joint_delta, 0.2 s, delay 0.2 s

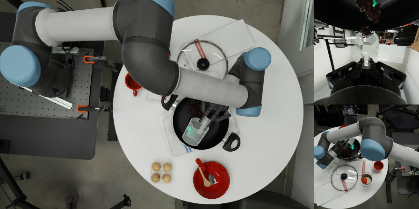R joints -182 -24 53 -30 -152 -1, 613 -108 223, -51 -86 -1, 86 -51 0, 12. Camera 438 -129 1058, -1 8 -100, 99 10 0

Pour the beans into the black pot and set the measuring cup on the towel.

R503508487510501505488
